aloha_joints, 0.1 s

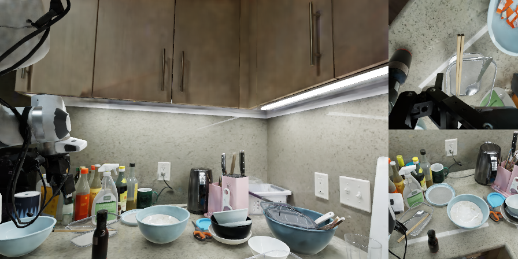R joints 10 -3 31 -137 -10 149 63, 422 350 185, 24 6 -97, 20 97 11, 86. Camera -27 -302 388, 93 37 7, 37 -93 3
[0.175, -0.052, 0.543, -2.397, -0.183, 2.598, 1.095, 0.97]

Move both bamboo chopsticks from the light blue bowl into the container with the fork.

[0.180, -0.078, 0.539, -2.421, -0.141, 2.575, 1.044, 1.00]
